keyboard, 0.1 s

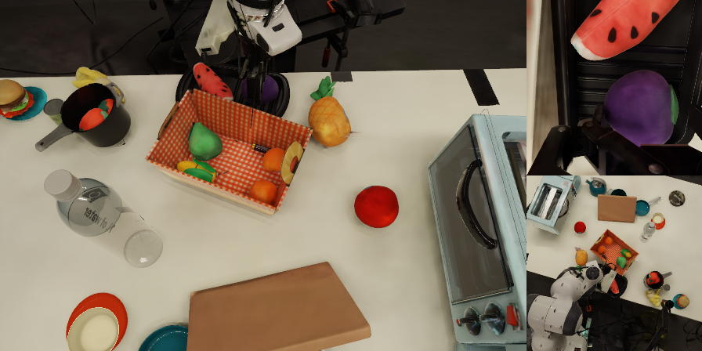R -16 593 519, -1 100 0, 17 1 99, 87. Camera 631, -1 89 45, 100 2 0

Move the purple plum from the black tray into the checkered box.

> f2
